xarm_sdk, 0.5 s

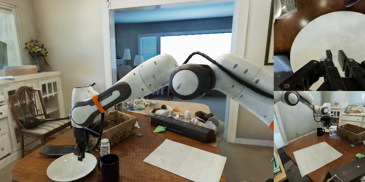R 792 10 62, 9 2 -100, -33 95 -1, 15. Camera 217 545 533, 45 -87 -20, -89 -46 -1
arm.set_servo_cartesian([792.4, 9.8, 62.4, -179.3, 5.3, -160.9])
arm.set_gripper_position(151)

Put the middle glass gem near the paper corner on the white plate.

arm.set_servo_cartesian([800.5, 11.0, 44.1, -178.2, 5.4, -161.3])
arm.set_gripper_position(0)
